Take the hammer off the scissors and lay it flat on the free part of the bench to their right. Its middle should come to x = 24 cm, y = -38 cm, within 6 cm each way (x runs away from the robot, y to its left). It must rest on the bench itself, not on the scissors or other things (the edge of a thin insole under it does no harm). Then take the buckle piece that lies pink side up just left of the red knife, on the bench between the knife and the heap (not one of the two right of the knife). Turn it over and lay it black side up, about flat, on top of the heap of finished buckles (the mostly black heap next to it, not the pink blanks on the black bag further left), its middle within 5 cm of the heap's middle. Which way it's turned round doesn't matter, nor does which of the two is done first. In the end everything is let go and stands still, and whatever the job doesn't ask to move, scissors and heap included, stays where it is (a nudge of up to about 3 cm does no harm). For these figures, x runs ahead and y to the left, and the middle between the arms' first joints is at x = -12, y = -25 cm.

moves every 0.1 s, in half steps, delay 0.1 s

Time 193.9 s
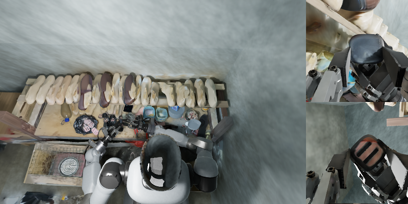C560 R438774364408462512461592493050e581772312 L440774364562483576556442441043e411766220

L502496502500500502480
L500498502500500500480
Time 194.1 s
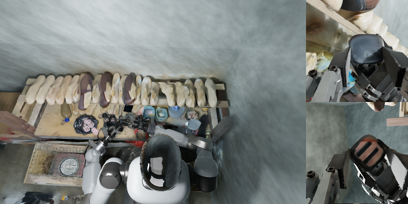C560 R438774364408462512461592492050e581772312 L440774364563483576556442441043e411766220

hold
hold
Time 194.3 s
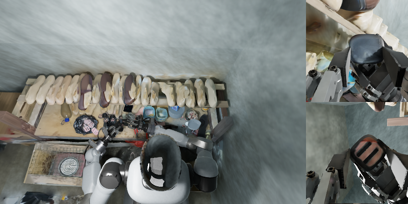C560 R438774364408462512461592492050e581772312 L440774364563483576556442441043e411766220

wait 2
R500500498500498500514
R500500498500498500513
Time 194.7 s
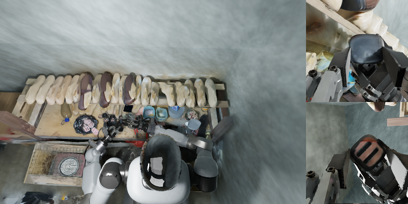C560 R438774364408462512461592492051e581772312 L440774364563483576556442441043e411766220

R508504499500500500510 L496500498
R516510504 L493500493502500502490
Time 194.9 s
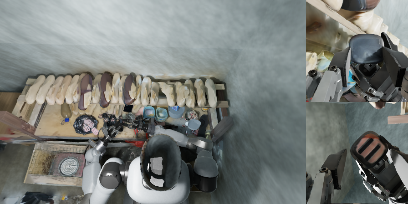C560 R438773363409461511460591492061e581772312 L440774364562483576557443441043e411766220

R534518500e528486505 L482514496499502512490
R547526498e536484502 L472530499493506521490
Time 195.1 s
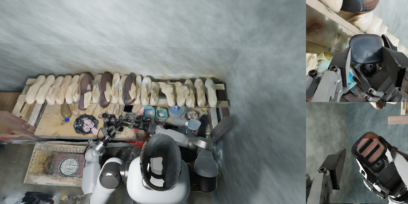C560 R441774362409460511459591492061e583771312 L439775364563485576558444441043e409765221

R553530496 L464544514490510533490
R555528497 L461556525487512543490
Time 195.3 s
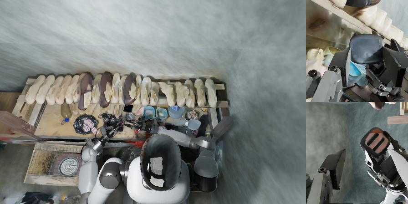C560 R447777362409461511460591492061e587770312 L436779364567495574562449440043e403762223

R547524498 L456556533488512547490
R534522498 L457554535488514547490
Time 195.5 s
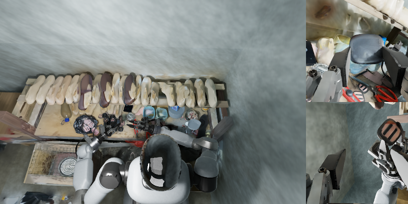C560 R452779361409461511460591492061e590769311 L431785368570511570567458439043e395759228

R518512500 L457556535486514547490
R508508501e507488511 L457556535488514547490
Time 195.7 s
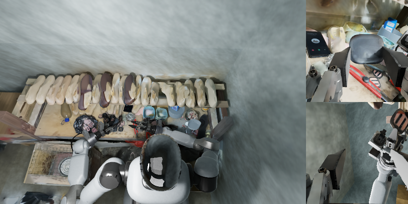C560 R453779361409461511460591492061e591768311 L428790370571523567570465438043e390756232

R504506500e504486517 L460558533488514547490
R502506502 L459558535486514547490
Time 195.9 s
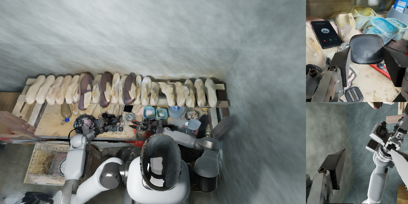C560 R454780361409461511460591492061e591767312 L423797375568542561572477435043e381750241

R501504504 L459556535486514547490
R503504506 L457556535486514547490
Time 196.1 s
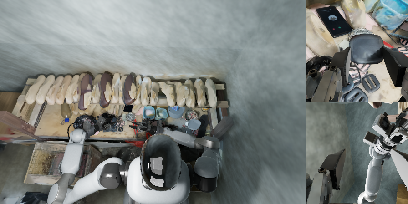C560 R454780361409461511460591492061e592767312 L418803379562556555572487432043e375745248

R503504506 L462558534489512541490
R501504504e502488514 L466556534490510535490
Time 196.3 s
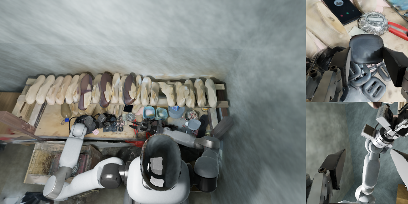C560 R454780361408461511460591492061e592767313 L414809382555567550570495429043e371741256

Re502486516 L474558533493506521490
L481554536497502512490
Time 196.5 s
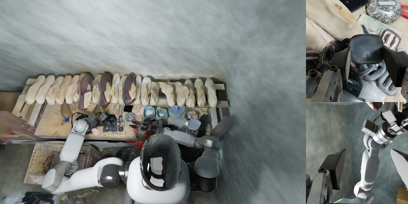C560 R454780361408461511460592492061e592766314 L412815386550573547569500427043e370741262

L489544525
L494526517
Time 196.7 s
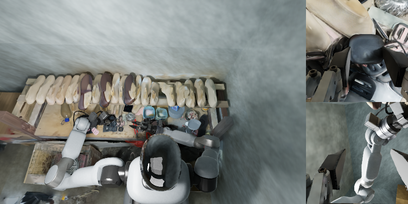C560 R454780361408461511461592492061e592766314 L411820388548575546569500427043e371743266

L495512507
L500506502
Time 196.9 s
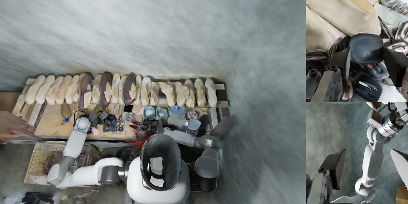C560 R454780361408461511461592492061e592766314 L410821390548575546569501428043e371744267

hold
hold
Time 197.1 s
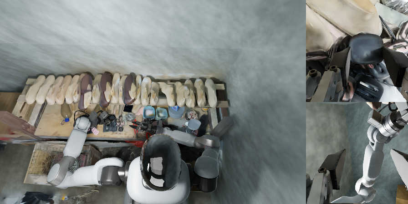C560 R454780361408461511461592492061e592765314 L410821390548575546569500428043e372745267

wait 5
L498506498
L497510496500502498490
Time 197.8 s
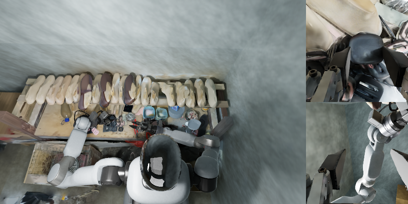C560 R454780361408461511461592492061e592765314 L410821390548575546569501427043e372745267

L497512494
L495510495
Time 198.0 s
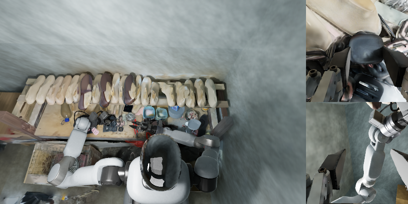C560 R454780361408461511461592492061e592765314 L410823389549574546568500427043e372745267

L498508498
L500510496
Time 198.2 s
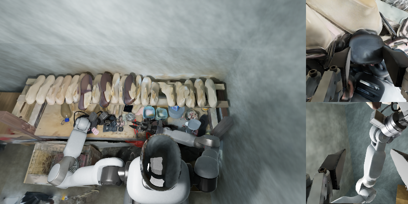C560 R454780361408461511461592492061e592765314 L410823389549574546568500427043e372745267

L500510496
L498510498
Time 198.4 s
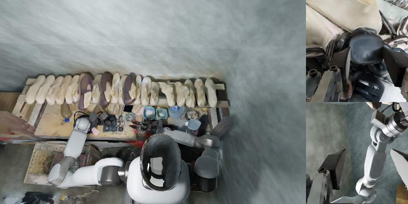C560 R454780361408461511461592492061e592765314 L410824389549574546568500427043e372746267

L498510500
L498510498
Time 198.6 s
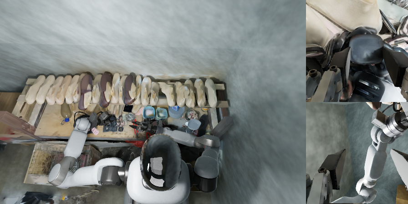C560 R454780361408461511461592492061e592765314 L410824389549574546568500427043e372746267

L500500500
hold
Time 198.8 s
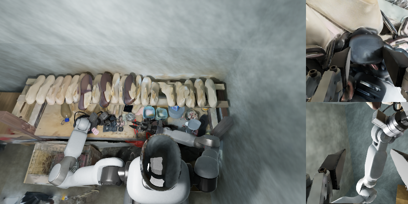C560 R454780361408461511461592492061e592765314 L410824389549574546568500427043e372746267

hold
hold
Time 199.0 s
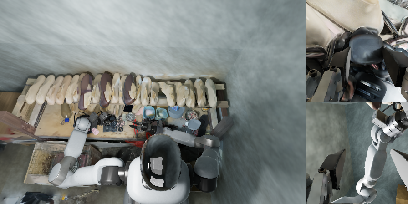C560 R454780361408461511461592492061e592765314 L410824389549574546568500427043e372746267

L502502498500500500514
L502500498500500500513
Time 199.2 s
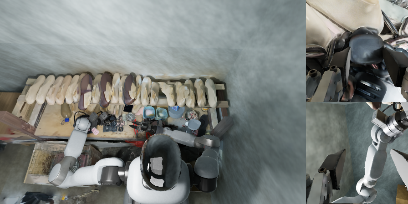C560 R454780361408461511461592492061e592765314 L410824389549574546568500427044e372746267

L499490496500500500515
L497478494500502500508
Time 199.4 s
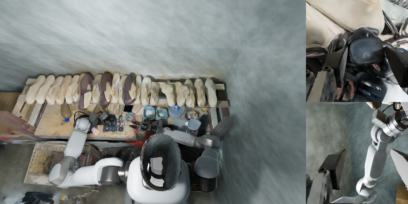C560 R454780361408461511461592492061e592765314 L409824389549575546569500427055e372745267

L484456482502502498511
L471438472502500498508
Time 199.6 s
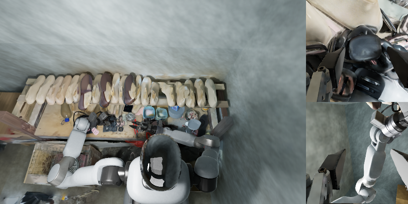C560 R454780361408461511461592492061e592765314 L408822388549574545568500427059e371743266

L473448473500500500505
L485460478
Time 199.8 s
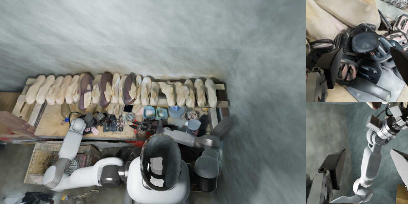C560 R454780361408461511461592492061e592765314 L403814385549574546569500427065e369737262

L496478487
L502490496
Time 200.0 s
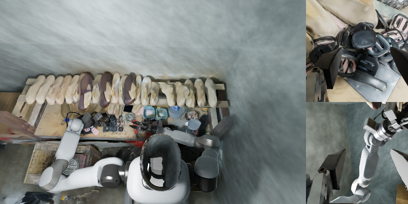C560 R454780361408461511461592492061e592765314 L402812383548575546569500427065e368735261

L506496501
L506496501
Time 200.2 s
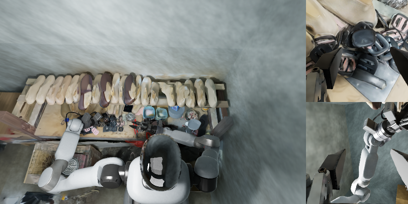C560 R454780361408461511461592492061e592765314 L402813383549575545568500427066e368735261

L504494502
L504496502
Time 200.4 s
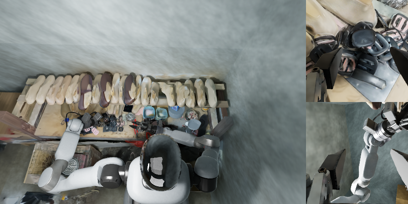C560 R454780361408461511461592492061e592765314 L402812383549575545568500427065e368735261

L504496502
hold
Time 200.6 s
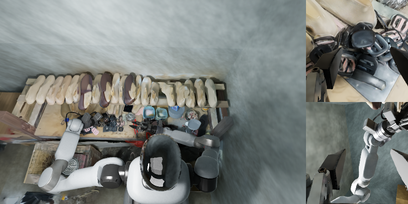C560 R454780361408461511461592492061e592765314 L402812383549574545568500427066e368735261

hold
hold
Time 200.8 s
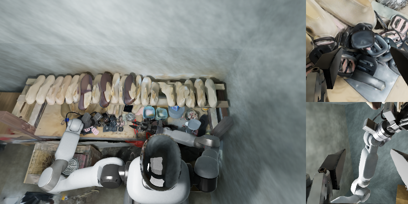C560 R454780361408461511461592492061e592765314 L403812383549574545568500427066e368735261

hold
hold
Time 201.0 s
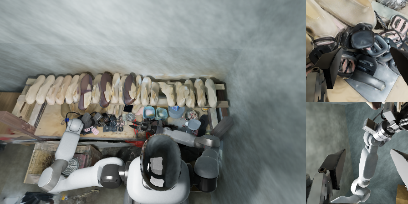C560 R454780361408461511461592492061e592765314 L403812383549574546568500427066e368735261

hold
hold
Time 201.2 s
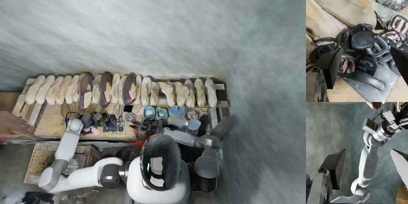C560 R454780361408461511461592492061e592765314 L403812383549574546568500427066e368735261

hold
hold
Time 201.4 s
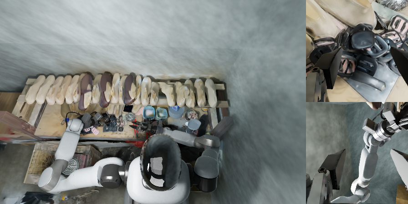C560 R454780361408461511461592492061e592765314 L403812383549574546568500427066e368735261

done
